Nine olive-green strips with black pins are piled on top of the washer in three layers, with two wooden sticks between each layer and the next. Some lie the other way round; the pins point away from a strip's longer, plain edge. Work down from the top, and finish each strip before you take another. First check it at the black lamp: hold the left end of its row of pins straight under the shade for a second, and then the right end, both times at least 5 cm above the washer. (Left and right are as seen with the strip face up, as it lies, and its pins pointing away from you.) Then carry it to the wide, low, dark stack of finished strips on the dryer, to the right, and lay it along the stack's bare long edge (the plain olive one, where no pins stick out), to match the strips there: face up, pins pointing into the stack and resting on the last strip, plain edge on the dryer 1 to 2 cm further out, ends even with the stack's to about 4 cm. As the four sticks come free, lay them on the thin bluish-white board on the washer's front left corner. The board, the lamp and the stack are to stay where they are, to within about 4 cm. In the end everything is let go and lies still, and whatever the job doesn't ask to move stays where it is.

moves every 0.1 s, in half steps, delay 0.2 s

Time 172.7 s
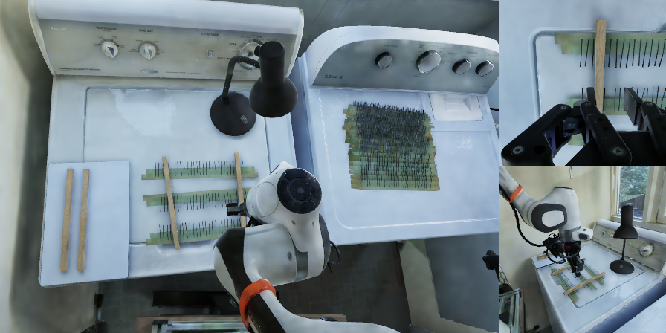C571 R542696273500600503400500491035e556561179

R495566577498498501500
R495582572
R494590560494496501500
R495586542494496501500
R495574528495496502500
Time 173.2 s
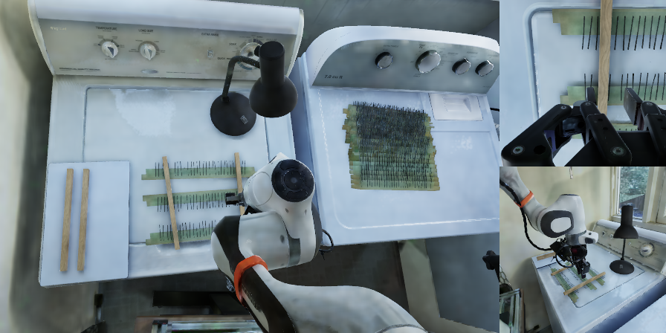C571 R542705281501600505400501491035e554562190

R497556521
R497540517
R496524515
R495514513
R494508511
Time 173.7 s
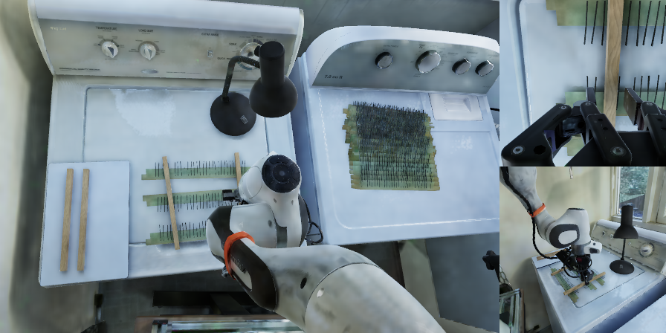C571 R542714283501600503400501491035e550565202

R493506510
R495506509
R497506503
R498504501500498500464
R497502499500498500464
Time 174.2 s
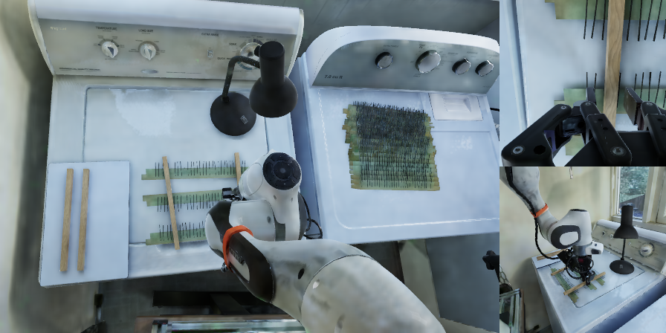C571 R541715285500600503400500490035e550566204

R499500498500500500468
R500498500500500500477
R502498499500500500487
R502498499500500500488
R502498499500500500488
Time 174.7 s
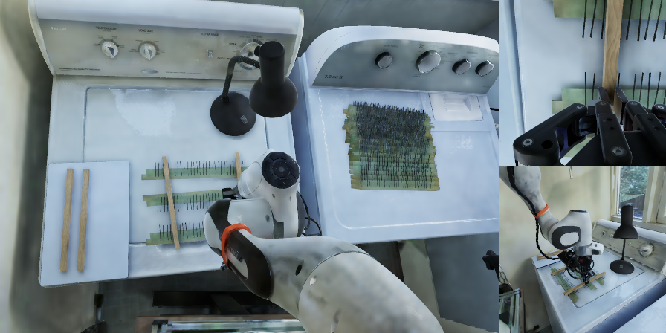C571 R541716285500600502401500489012e550566204

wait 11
R500480500
R500462500
R468432493
R438408484
R386412472499502498490
R347428462498506496490
R322454456498506496490
